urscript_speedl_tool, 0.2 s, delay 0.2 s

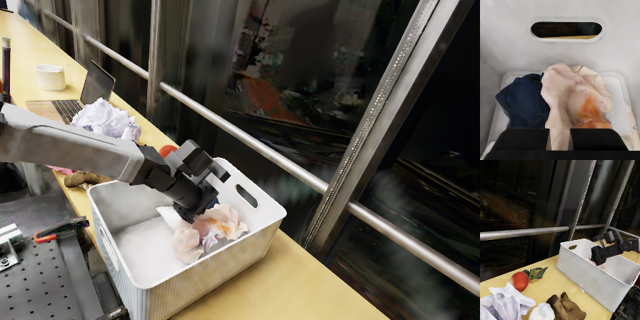R -4 483 493, 52 71 46, 66 0 -75, 0. Camera 560, 11 49 87, 97 -22 0

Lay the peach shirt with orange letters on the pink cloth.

speedl(in_tool([-0.005, 0.000, 0.003, 0.00, 0.00, 0.00]), a=5)
rq_move(255)
